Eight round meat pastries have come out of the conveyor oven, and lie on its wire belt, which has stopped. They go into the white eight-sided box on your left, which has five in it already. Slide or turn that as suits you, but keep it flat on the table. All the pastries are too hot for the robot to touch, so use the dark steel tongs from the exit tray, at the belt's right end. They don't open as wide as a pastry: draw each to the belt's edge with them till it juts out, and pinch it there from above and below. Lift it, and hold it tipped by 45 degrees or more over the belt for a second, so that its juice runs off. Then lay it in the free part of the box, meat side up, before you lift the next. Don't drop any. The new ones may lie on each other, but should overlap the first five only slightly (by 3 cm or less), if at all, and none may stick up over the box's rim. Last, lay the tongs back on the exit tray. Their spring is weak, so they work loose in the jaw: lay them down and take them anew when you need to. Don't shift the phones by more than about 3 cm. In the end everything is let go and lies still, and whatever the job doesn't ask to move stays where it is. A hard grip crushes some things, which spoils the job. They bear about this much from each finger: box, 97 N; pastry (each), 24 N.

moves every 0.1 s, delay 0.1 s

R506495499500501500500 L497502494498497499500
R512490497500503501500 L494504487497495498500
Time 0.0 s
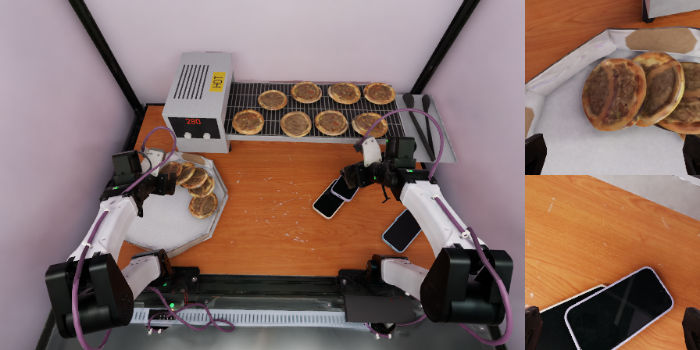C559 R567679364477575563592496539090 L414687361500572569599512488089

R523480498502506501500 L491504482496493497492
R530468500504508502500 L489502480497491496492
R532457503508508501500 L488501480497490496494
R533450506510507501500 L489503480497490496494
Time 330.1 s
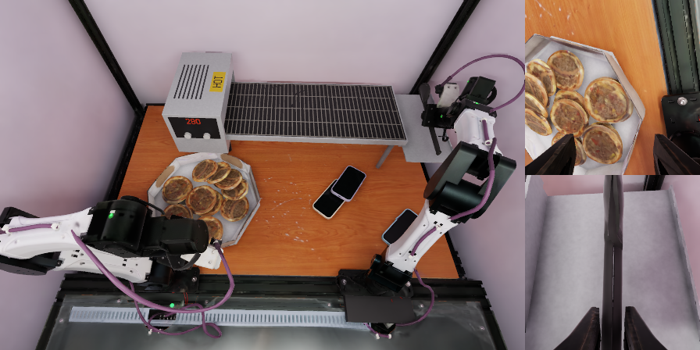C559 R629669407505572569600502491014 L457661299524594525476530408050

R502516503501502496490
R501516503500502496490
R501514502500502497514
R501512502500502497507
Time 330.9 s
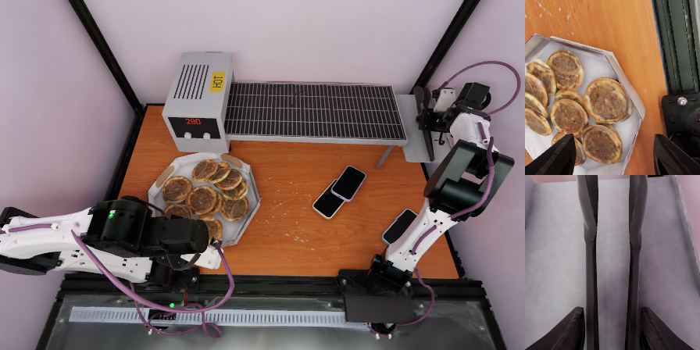C559 R630673408505572569600502490033 L457661299524594525476530408050

R500506501
R500502501
R501501501500501499515
R501501500500501500515
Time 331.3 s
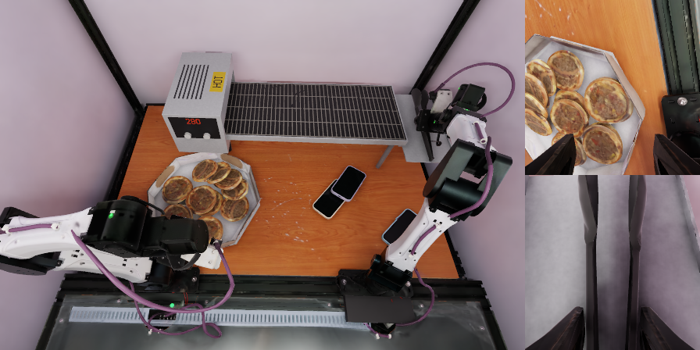C559 R630675408508572569599499490034 L457661299524594525476530408050

R501500499500500500510
hold
hold
hold
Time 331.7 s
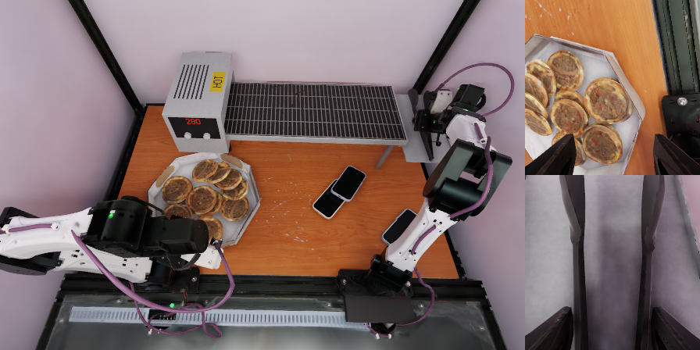C559 R630675408509572569599498489048 L457661299524594525476530408050

R500500499500500501514
R500500499500500501514
R500500499500500501509
hold
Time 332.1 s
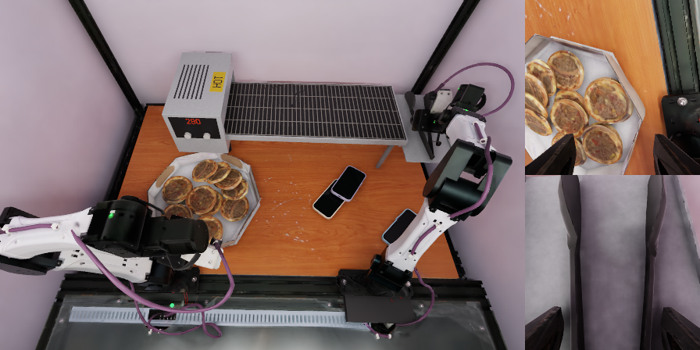C559 R630675408509572569599498489062 L457661299524594525476530408050

R498501499
R498501499
R497500497499500501514
R497499495498500501514
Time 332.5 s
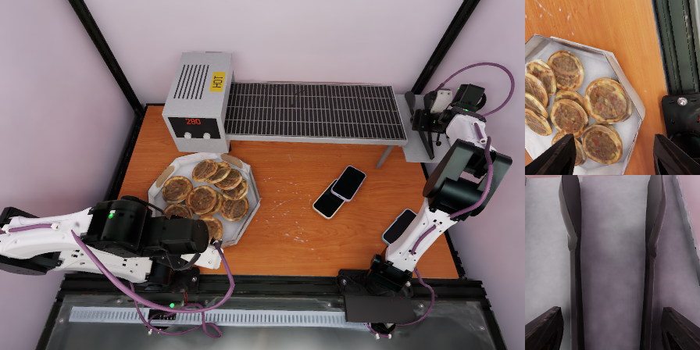C559 R630675408509571569599498489064 L457661299524594525476530408050

R497484489498500501509
R496468482
R495453473503499500500
R495435467509499498500
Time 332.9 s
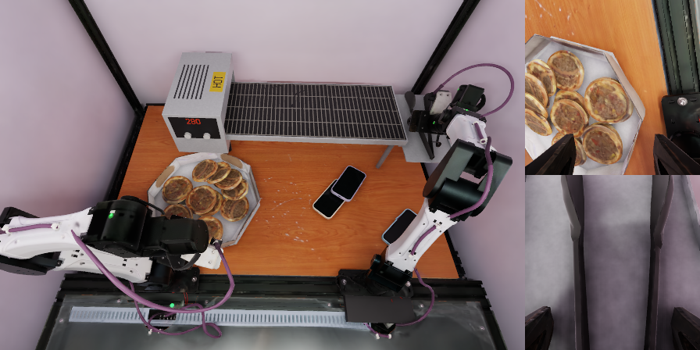C559 R629676407507573568599500489075 L457661299524594525476530408050

R497435460514499497500
R497452455513499497500
R496473459510498498500
R497484471508498499500
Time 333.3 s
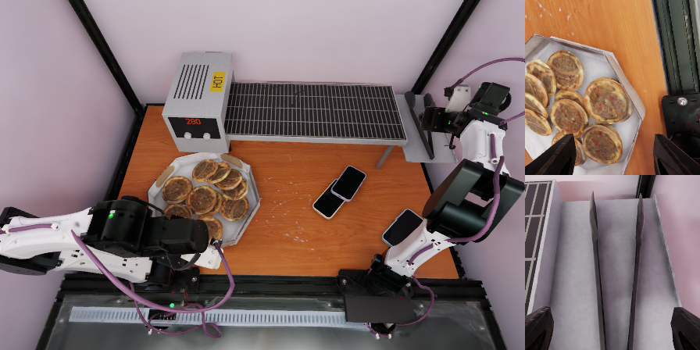C559 R628659396509566575599500489075 L457661299524594525476530408050

R498486479507498498500
R498485482507498497500
R499483484507499497500
R500483486507499497500
